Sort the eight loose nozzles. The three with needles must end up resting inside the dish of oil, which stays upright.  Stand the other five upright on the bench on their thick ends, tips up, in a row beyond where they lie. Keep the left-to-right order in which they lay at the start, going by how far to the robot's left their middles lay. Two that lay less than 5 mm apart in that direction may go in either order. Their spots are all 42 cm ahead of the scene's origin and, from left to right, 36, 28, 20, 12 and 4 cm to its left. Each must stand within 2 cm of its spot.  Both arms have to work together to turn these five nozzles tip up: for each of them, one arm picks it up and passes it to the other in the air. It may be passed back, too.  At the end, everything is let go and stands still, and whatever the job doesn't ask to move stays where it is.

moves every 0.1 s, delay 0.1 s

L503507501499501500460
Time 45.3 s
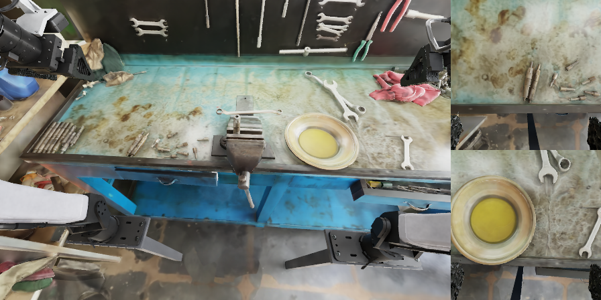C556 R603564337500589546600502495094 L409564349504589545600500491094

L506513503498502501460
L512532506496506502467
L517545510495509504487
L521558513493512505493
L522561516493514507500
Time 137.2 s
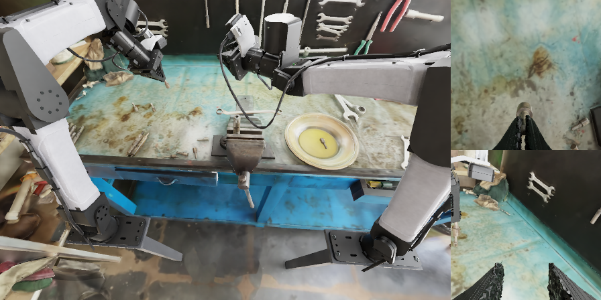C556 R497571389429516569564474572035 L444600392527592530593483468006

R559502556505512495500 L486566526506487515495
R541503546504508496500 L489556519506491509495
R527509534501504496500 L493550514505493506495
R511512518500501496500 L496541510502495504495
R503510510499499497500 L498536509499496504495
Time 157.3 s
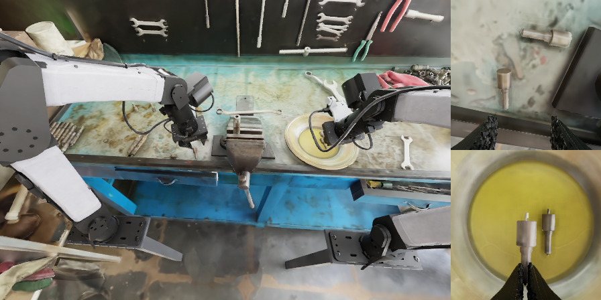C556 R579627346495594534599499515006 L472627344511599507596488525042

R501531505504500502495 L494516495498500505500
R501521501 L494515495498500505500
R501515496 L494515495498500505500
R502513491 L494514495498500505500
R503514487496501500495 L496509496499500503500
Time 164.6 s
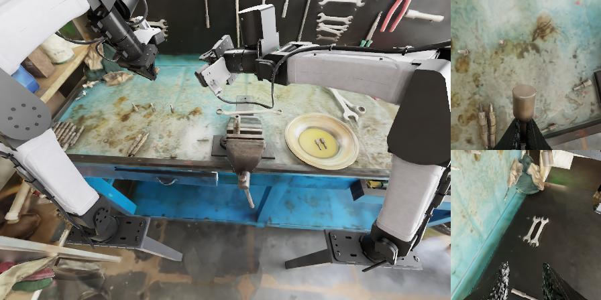C556 R478574380421530553466406502027 L443582376515595528591498458006

R450494495523491503500 L525485497507539498495
R471500499514495503500 L522494492503526498495
R482503502509498503500 L519494494502516497495
R487506503506499503500 L515494498502510496495
R488508503504499502500 L512494499502507496495
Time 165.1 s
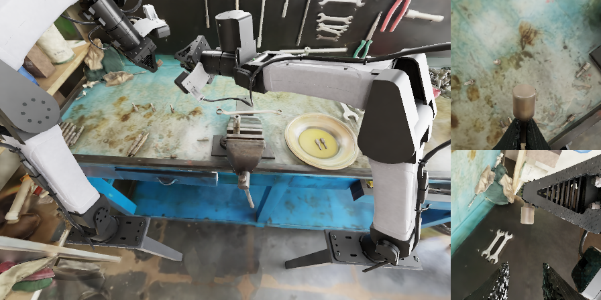C556 R465570378415519549467408478027 L446578377522594526572503431006

R488509502503499502500 L511494500502506495495
R488510502502499502500 L511494500502505495495
R489510501 L510495500502504496495
R492505500 L507495501502502497495
R496498499 L505496502502501498495
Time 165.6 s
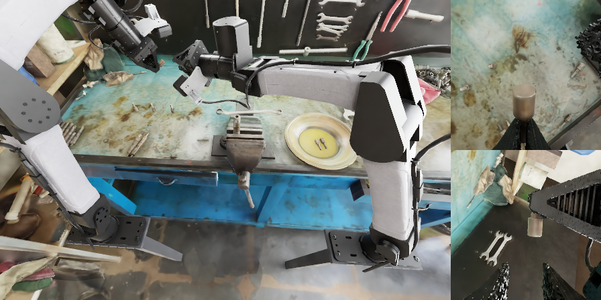C556 R463573378414518549467409476027 L448577376525593525569501427006

R499492500 L502496503
R500493501 L501497503
R501496501 L500498503
L500498502
L500498502
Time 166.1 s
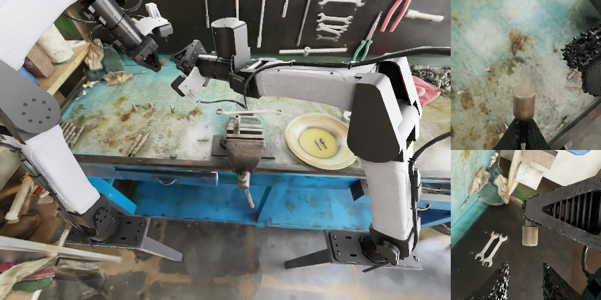C556 R462572378414515549469409474027 L449577376527593525568500427006

L500499502
hold
hold
hold
hold
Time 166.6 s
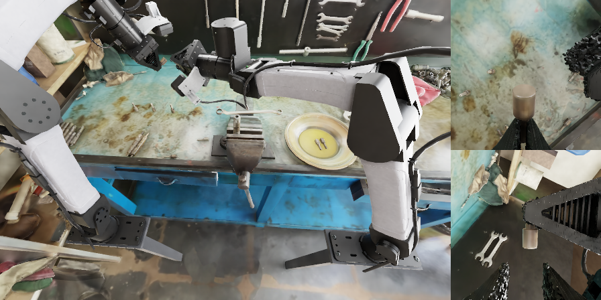C556 R461572378414515549469408474027 L449577377527593526568501427006

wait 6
L506500496500502500495
L512500493500504500495
L519500490500506500495
L522500489500507500495
L517500491500506500495
L511500493500504500495
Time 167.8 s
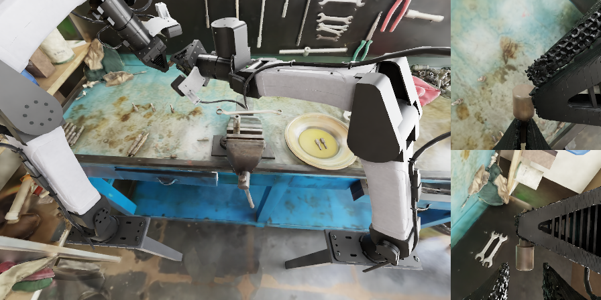C556 R461572378414515549469408474027 L455576375529592525563501423006

L504500496
hold
hold
hold
hold
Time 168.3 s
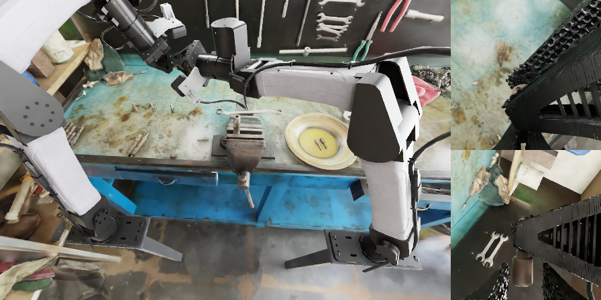C556 R462572378414515549469408474027 L458577373530592524561501421006

hold
hold
hold
hold
hold
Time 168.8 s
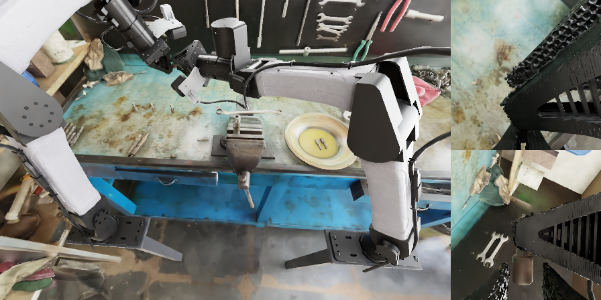C556 R462572378414516548469408474027 L458577373529593524561501421006

hold
hold
hold
R500500499500500500472
R500500499500500500472
R500499500500500500488
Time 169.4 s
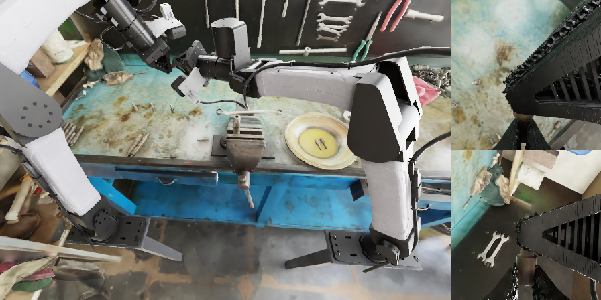C556 R462572378414516549469408475013 L458576373530592524561501421006

R500499500500500500488
R500499500500500500488
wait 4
L500501500500500500529
L500501500500500500529
L500501500500500500520
R500498500
R500497500
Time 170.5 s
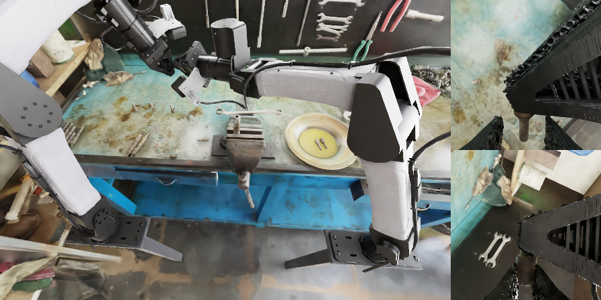C556 R462573378414517549468408475013 L458577373529593524561501421033

R500497500
R500497500497501503490 L497499500500499498500
R500497500493502505490 L495498500500499495500
R500497500483503512490 L493494498499500487500
R500497500473505517490 L493489498499501481500
R500497500464507522490 L494484499498500475500
R500497500458508526490 L500481499497500471500
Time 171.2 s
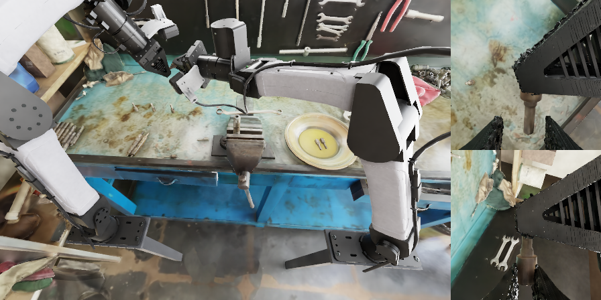C556 R462573378414517549477403493013 L455576372539589523562493422033

R500497500454508528490 L505481501495498471500
R500497500451508529490 L508480502493496472500
R500497499450509530490 L510480504491493475500
R500497500450509530490 L510481506488490478500
R500497500450509530490 L512484508486487483500
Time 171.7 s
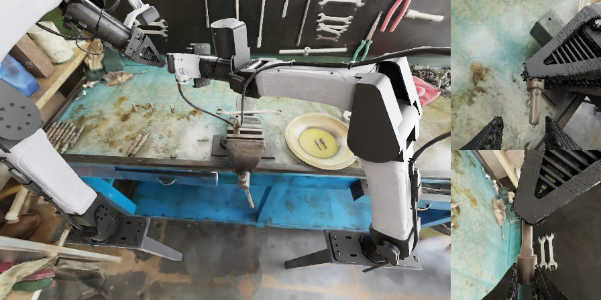C556 R462573378414517549509413548013 L454570373563575521561470427033

R500497500450509530490 L513486511484486486500
R500497500452508529490 L513490515484485490500
R500497500455508528490 L511497518483484494500
R500497500464506522490 L510504514484487496500
R500497500473505517490 L509507510487490498500
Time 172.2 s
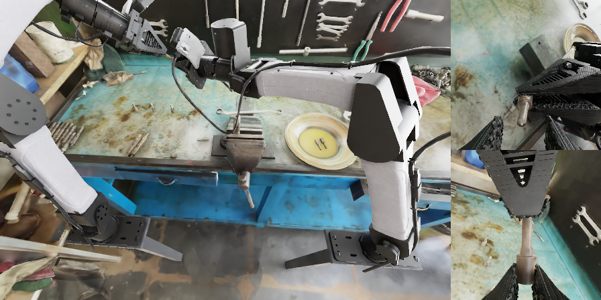C556 R462573378414517548539460583013 L457564376568569523567453442033

R500497500484503511490 L505508506490493500500
R500497500492502506490 L502507506492495500500
R500497500497501504490 L501507506494497501500
R500497500 L500508506495497501500
R500497500 L500509505495498501500
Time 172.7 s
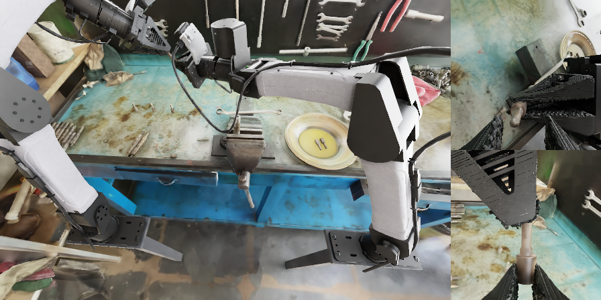C556 R462573378414517548545481587013 L459564377569569523569448449033

R500497500 L500508503495498502500
R500497500 L500505502497499501500
R500497500 L500502499
R500497500 L500500498
R500496500 L500500498
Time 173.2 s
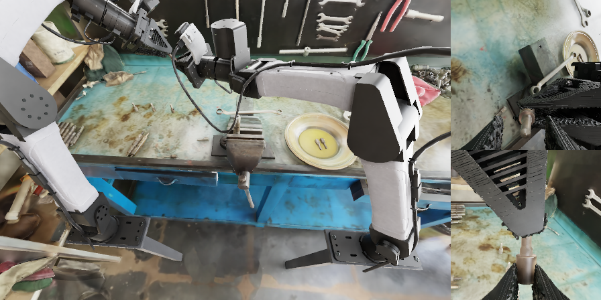C556 R462573378414517548545482587013 L459566379568570521570447453033

R500496500
R500497499
R500498500
hold
hold
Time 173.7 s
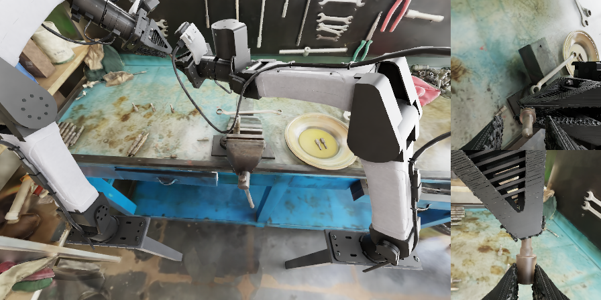C556 R462573378414516548545481587013 L459567379568571521570447453033

hold
hold
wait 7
L500498500
L500498500
L500498500501500500467
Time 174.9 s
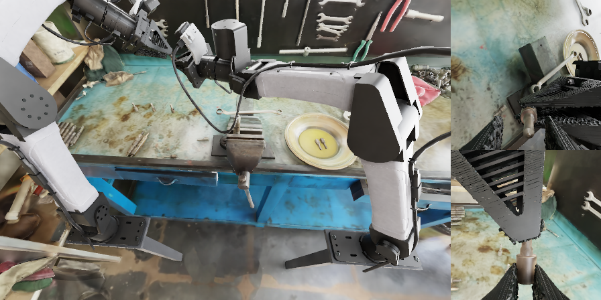C556 R462573378414516548545481587013 L459567378567571521570447453033

L500498500501500500467
L500498500501500500487
L497500501501500501495
L498500501501500501495
L498500501501500501495
L498500501
L498500501
L498500501
L498500501
L498500501
L498500501
hold
R500499500500500500523
R500499500500500500523
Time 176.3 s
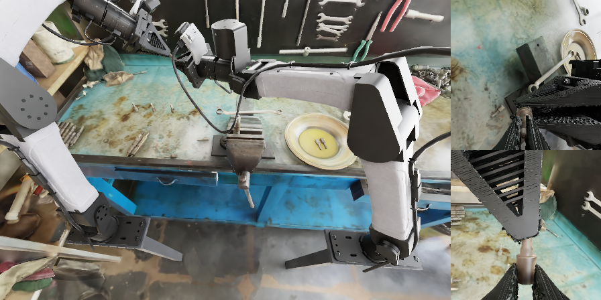C556 R462573378414516548545481587015 L459567378568570520570446452006

R500499500500500500519
L502497499
L503497499498499498495
L503497498498499498495
R507498496 L495499503498499498495
R513497492 L486501508498498498495
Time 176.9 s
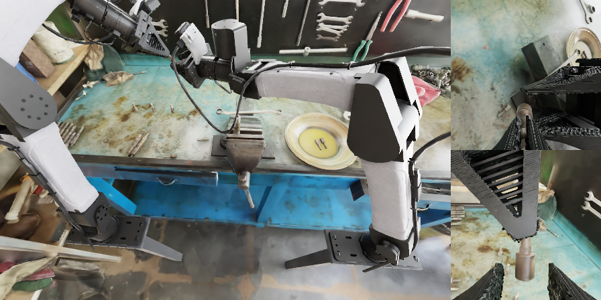C556 R462573378414516548545481587035 L458567378566572521571449451006

R531496488500502499500 L478511518499497501495
R545498486501504499500 L472525527500497505495
R562501503503511497500 L486552535501496516495
R573502524506518497500 L500574542503494527495
R576506543507521495500 L513589544505491533495
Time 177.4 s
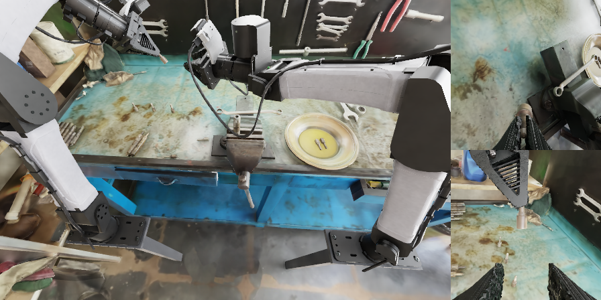C556 R472569373415517550547481586035 L450569383562574526576453455006

R575512552507523494500 L521597545507489534495
R570517557505520493500 L517597543508487531495
R567519557504518493500 L511592542510486527495
R561519556503514494500 L505582536510487519495
R554519555502511495500 L503574530509489513495
